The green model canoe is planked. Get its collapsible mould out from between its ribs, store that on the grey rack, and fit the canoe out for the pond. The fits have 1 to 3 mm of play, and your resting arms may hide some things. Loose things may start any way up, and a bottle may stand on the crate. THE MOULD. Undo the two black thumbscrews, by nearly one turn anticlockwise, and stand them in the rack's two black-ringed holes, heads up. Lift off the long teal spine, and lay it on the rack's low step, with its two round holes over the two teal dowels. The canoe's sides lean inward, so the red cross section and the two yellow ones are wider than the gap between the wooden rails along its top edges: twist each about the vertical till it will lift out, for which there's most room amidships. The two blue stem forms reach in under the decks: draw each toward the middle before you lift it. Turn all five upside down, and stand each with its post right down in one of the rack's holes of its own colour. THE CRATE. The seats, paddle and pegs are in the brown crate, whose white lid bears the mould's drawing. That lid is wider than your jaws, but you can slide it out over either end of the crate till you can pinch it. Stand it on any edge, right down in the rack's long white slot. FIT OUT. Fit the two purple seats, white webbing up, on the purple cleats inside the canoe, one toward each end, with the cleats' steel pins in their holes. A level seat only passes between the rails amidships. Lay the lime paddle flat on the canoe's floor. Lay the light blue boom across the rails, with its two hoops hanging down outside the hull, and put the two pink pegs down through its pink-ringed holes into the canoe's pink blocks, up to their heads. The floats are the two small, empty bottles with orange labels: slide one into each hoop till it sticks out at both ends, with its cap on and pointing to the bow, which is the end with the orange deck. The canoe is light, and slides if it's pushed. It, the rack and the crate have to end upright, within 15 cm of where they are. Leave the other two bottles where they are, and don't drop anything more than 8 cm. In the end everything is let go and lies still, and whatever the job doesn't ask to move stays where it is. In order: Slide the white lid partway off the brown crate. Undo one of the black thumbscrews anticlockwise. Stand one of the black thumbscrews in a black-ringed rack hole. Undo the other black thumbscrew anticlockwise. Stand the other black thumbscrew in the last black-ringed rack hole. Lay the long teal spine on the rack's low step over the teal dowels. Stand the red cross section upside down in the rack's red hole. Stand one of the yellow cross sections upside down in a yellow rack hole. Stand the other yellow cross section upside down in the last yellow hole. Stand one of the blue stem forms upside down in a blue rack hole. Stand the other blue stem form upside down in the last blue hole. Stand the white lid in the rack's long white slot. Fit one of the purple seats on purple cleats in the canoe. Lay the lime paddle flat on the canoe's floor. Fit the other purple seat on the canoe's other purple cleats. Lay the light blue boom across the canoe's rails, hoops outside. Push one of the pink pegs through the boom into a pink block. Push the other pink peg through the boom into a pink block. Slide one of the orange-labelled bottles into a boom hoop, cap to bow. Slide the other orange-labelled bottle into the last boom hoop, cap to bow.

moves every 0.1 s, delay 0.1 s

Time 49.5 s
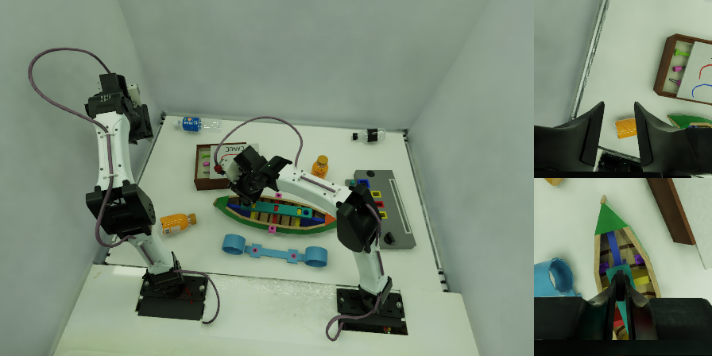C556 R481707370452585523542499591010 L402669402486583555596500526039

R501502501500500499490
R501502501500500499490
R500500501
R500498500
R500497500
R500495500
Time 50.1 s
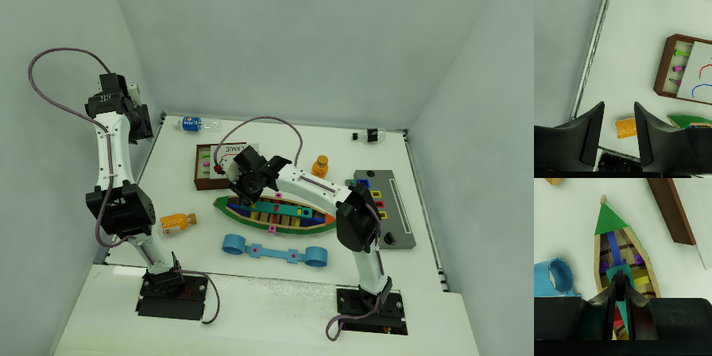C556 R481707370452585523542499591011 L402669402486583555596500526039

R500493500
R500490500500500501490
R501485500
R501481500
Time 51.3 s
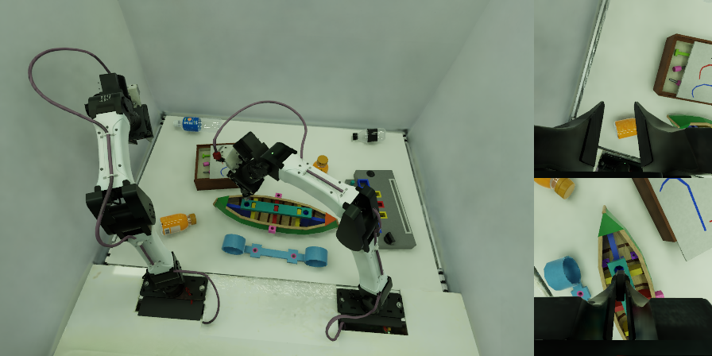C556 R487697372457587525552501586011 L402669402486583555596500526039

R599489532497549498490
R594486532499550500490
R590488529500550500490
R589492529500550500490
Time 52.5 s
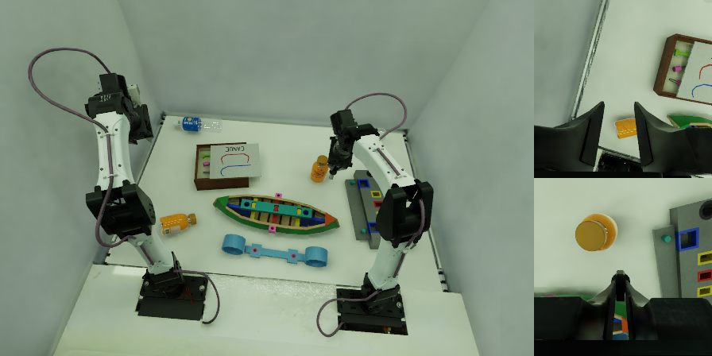C556 R568698400515589542594500467011 L402669402486583555596500526039

R590500527504549496490
R591501524504549496490
R584503520505545495490
R578506516505542495490
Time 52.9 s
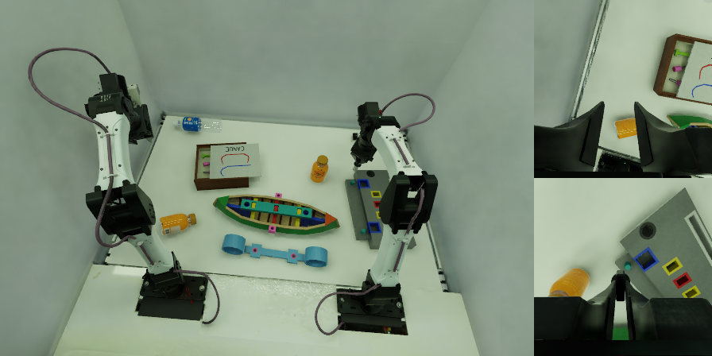C556 R593701410534587535572500430011 L402669402486583555596500526039

R554514506503530496490
R533521501502520496490
R517520496501512497490
R512517496502508497490
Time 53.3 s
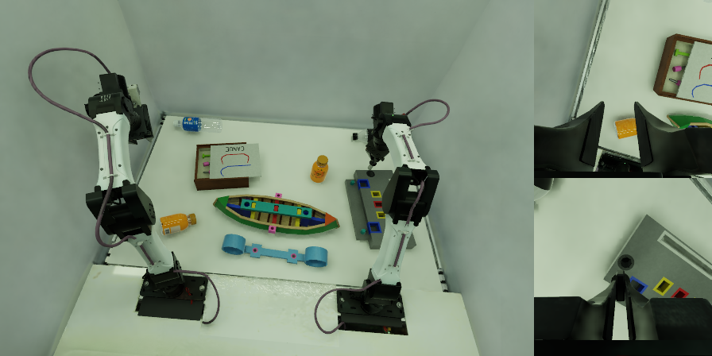C556 R605706412541587528556500417011 L402669402486583555596500526039

R511509498502506497490
R511503499503506497490
R511497499503505497490
R510498497502505497490
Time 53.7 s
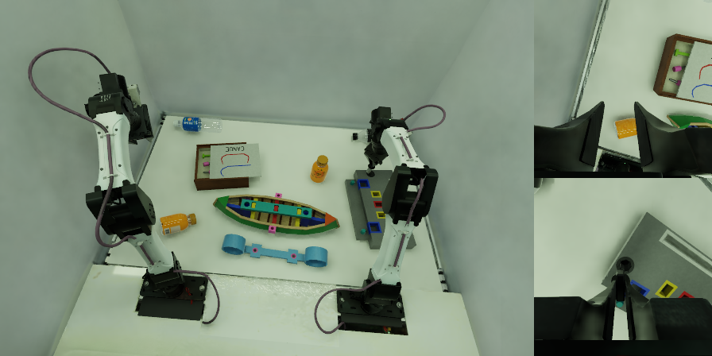C556 R605710412542587528555501416011 L402669402486583555596500526039

R510498495501505497490
R510498494500505497490
R508497495501505497490
R506495497501503498490
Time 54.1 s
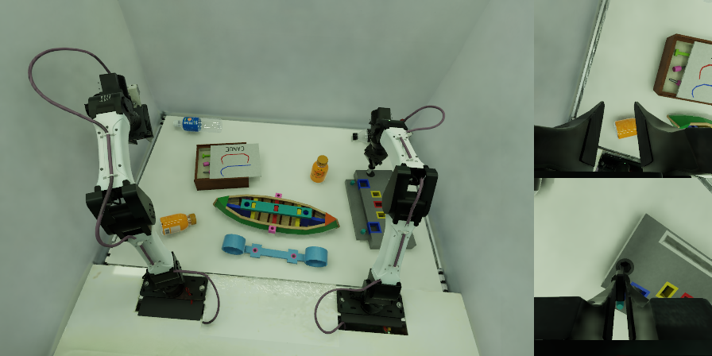C556 R605711412543586527553500415011 L402669402486583555596500526039

R504495498
R503493499
R502493500
R502493500
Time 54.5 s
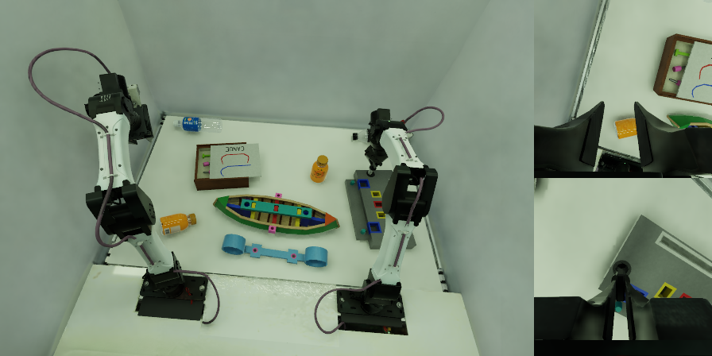C556 R606711411545586526551499414011 L402669402486583555596500526039

R501493500
R501494500
R500495500
R500497500
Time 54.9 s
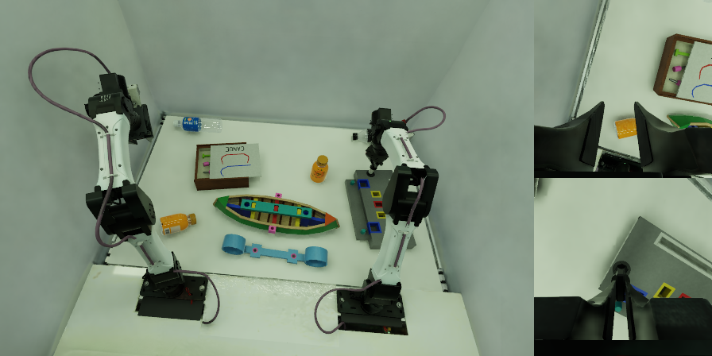C556 R607710411545585526551499414011 L402669402486583555596500526039

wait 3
R500502500
R500504500
R501505500
R501507500
R501508500
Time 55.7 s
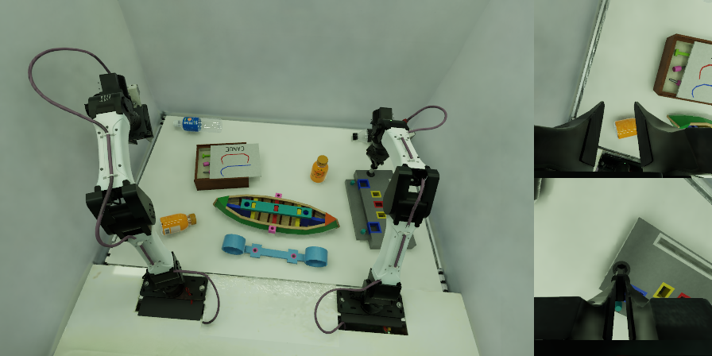C556 R607709411545585527551500414011 L402669402486583555596500526039

R500509500
R500509500
R499508501
R499508501
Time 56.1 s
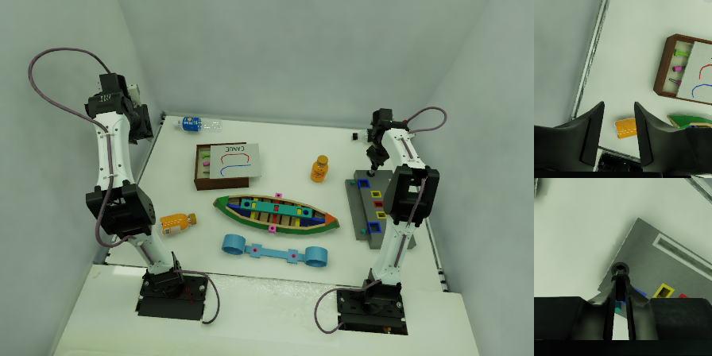C556 R607711411546585526551499414011 L402669402486583555596500526039

R499507501
R499508501
R499508501
R499507501
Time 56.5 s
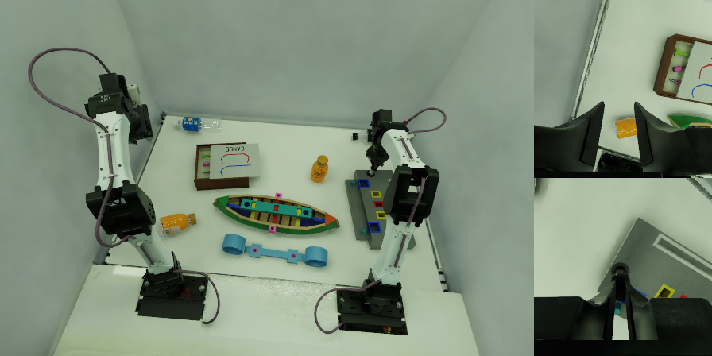C556 R607711411546585526551500414011 L402669402486583555596500526039

R499507500
R499506500
R499505500
R499504501
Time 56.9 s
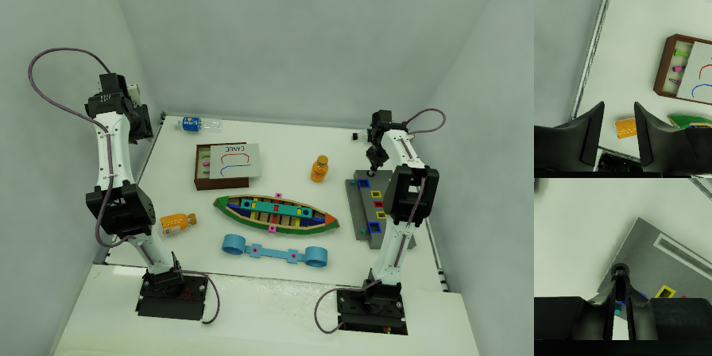C556 R607712411546585526551500414011 L402669402486583555596500526039

R499504501
R499503501
R499502500
R499502500
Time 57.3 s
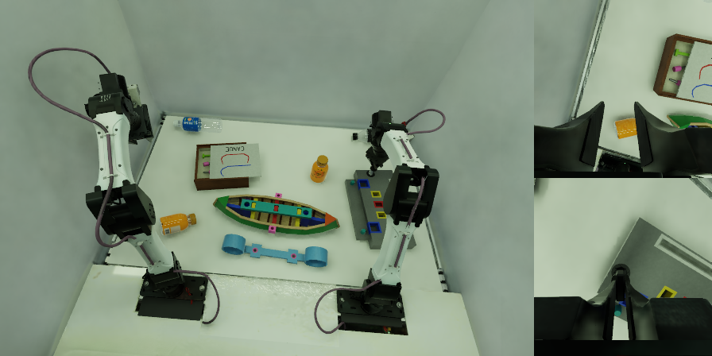C556 R607713411546585527551500414011 L402669402486583555596500526039

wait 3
R499502500
R499503500
R499503500
R500504500
R500504499
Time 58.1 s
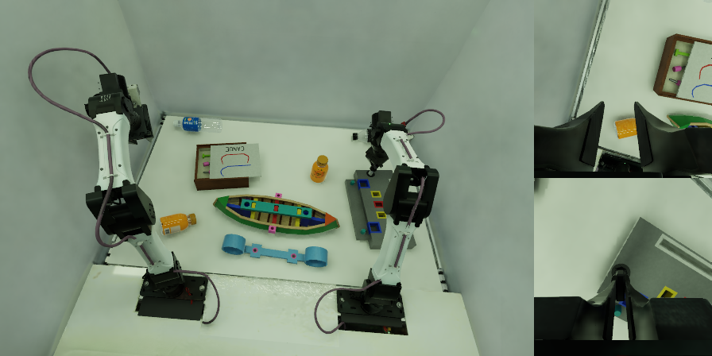C556 R607713411545585527551500414011 L402669402486583555596500526039

R500504499
R500505499
R500506500
R500508500
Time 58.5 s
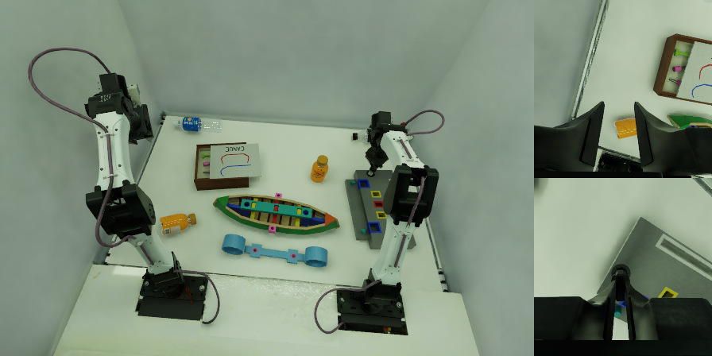C556 R607714411545585527551500414011 L402669402486583555596500526039

R500509499
R499510499
R499511499
R498509499
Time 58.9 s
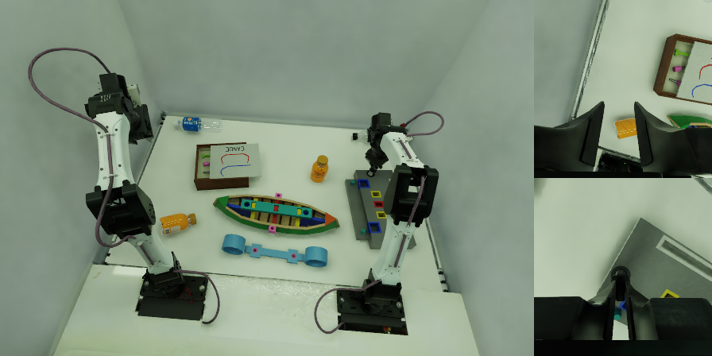C556 R608715411545585527551500414011 L402669402486583555596500526039

R498507499
R498506499
R498505499
R498505499
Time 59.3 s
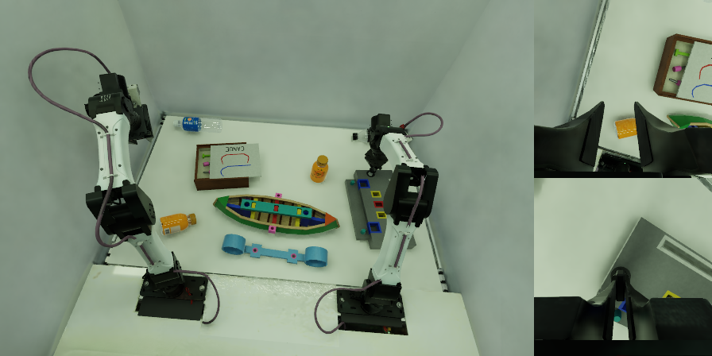C556 R608716411545585527551500414011 L402669402486583555596500526039

R498504499
R498504499
R499504499
R499504499
R499503499
R499503499
R499503499
R500503499
R500503499
R500503499
R500503499
R500502499
R500502499
R500502499
R499505499
R499508499
R499511499
R500513499
R500512499
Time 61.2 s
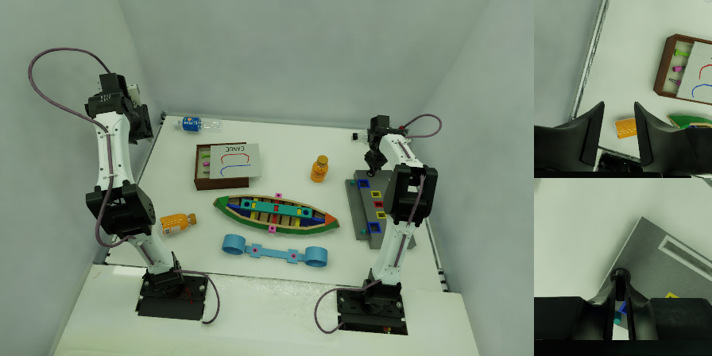C556 R608718411545585527551500414011 L402669402485583555596500526039

R500511499
R499507499
R499504499
R500503499
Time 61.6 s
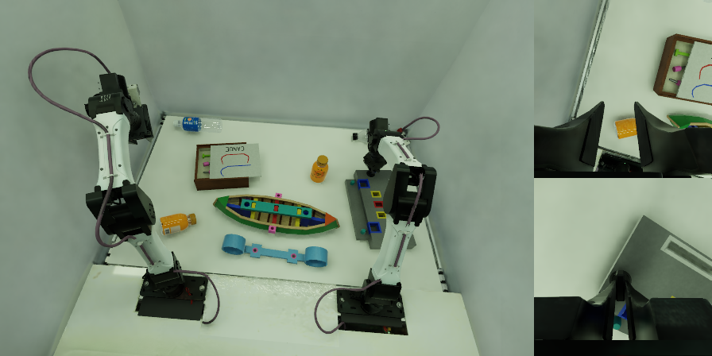C556 R608720411545585527551500414011 L402669402485583555596500526039

R500502499
R500502499500501500530
R500502499500501500530
R500502499500501500527
hold
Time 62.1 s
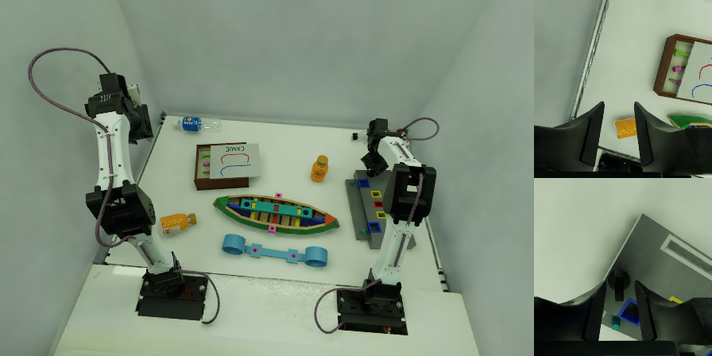C556 R608722411545585526551499414040 L402669402485583555596500526039

R500498501
R501498501
R501498501
R501491501
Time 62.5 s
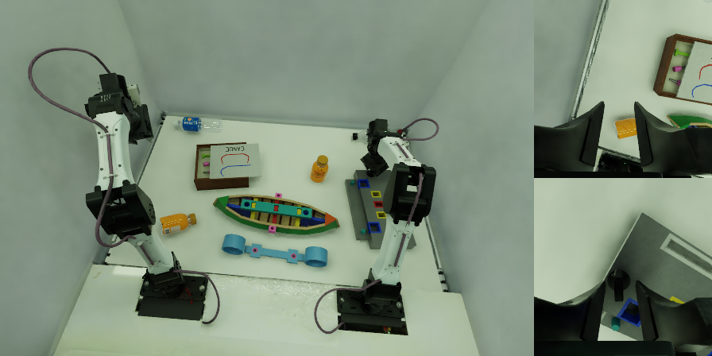C556 R608722411545585526551500414040 L402669402485583555596500526039

R500484501
R500471500
R499457501501499500500
R479453495498485500500
R458456484494471501500
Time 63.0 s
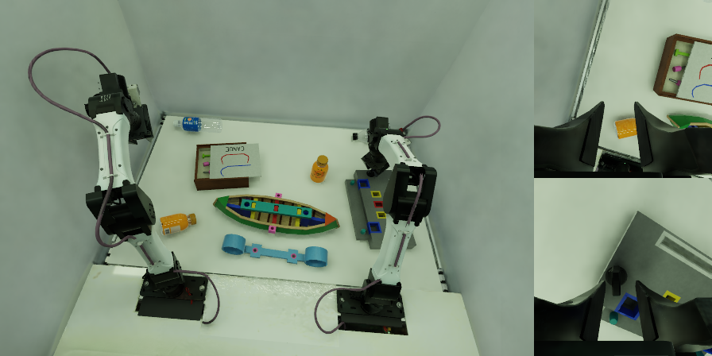C556 R607717410545586525551498414040 L402669402485583555596500526039

R434466470489455501506
R419468463487445502506
R416471460488440501508
R419474460488438501500
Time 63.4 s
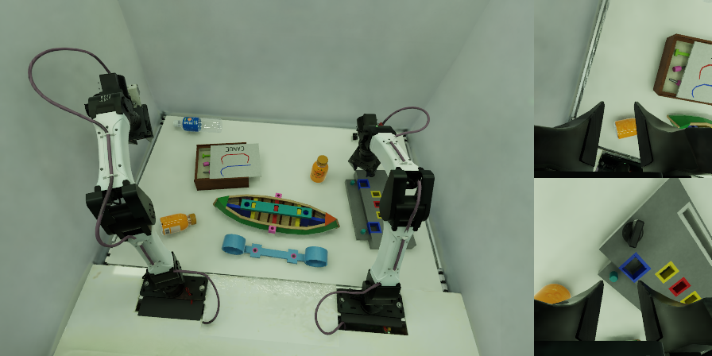C556 R589712403533590529578491438046 L402669402485583555596500526039

R422478459489438501506
R423478459489437501500
R422479459491437501505
R422478457492436501500
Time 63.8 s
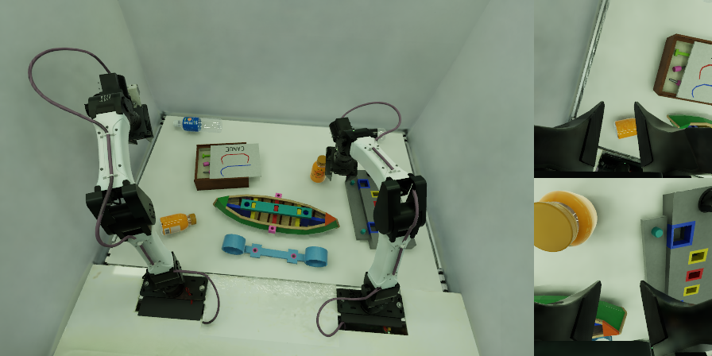C556 R564708392513594530599489493052 L402669402485583555596500526039

R423478457493436502505
R424477456494436502500
R424474459496437504500
R422471462498437505500
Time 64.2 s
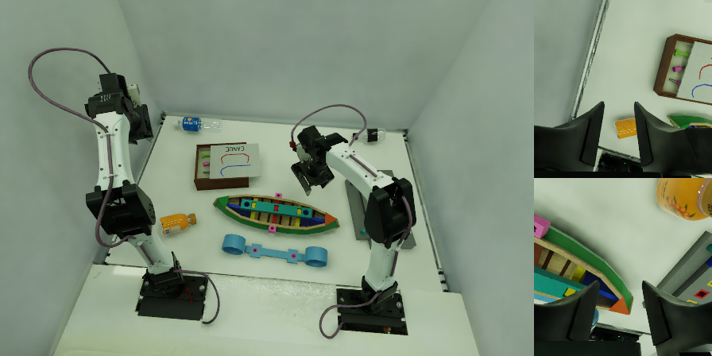C556 R537707378494598521581492558057 L402669402485583555596500526039

R420472464498437507500
R420479462497437506500
R440497470496450504500
R461511477497463503500
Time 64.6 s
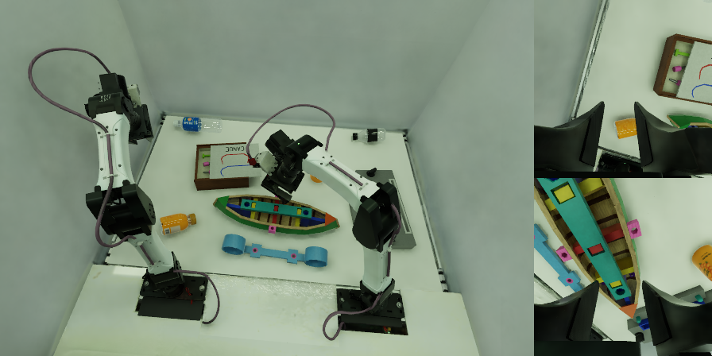C556 R514701370480597514543496590057 L402669402485583555596500526039

R483515488497478503500
R493513496499488503500
R494507500500493504500
R493502502501495504500
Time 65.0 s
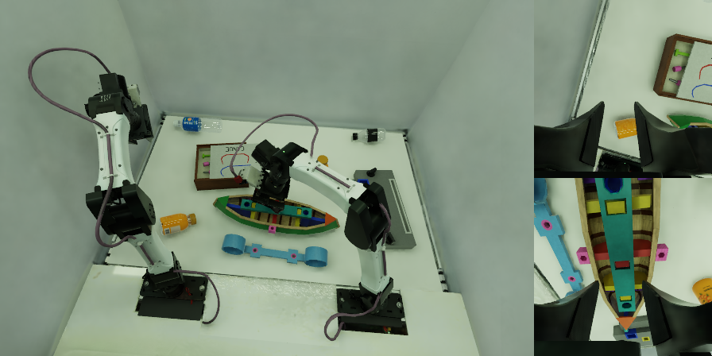C556 R509706364479598505522500598057 L402669402485583555596500526039

R492498502501495504500
R493496502501496504500
R494496501501496504500
R494496502500496504500
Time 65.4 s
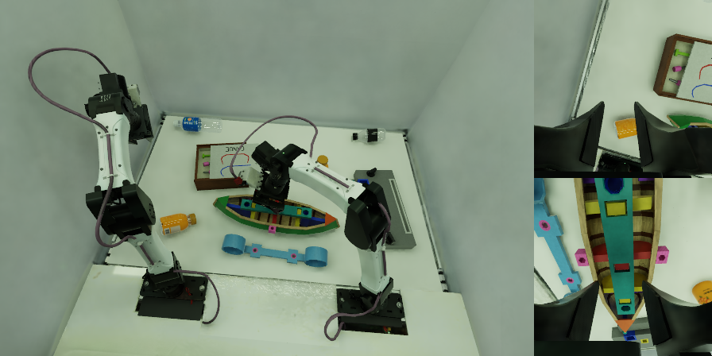C556 R508706365478597505521499598057 L402669402485583555596500526039

R494497501500497503500
R496497501500498503500
R497497501
R498497502
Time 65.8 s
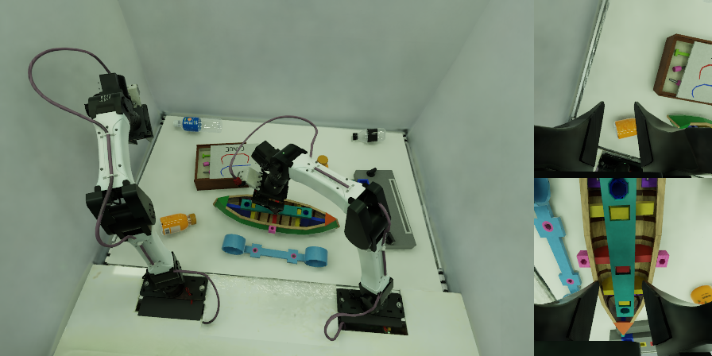C556 R507706365476597504518500598057 L402669402485583555596500526039

R500497502
R501497501
R501497501
R501497501
R501498501
R501498501
R501498501
R500498501
R500498500
R500498500
R501503501501498500500
R501508501501497500500
R502513501501496500500
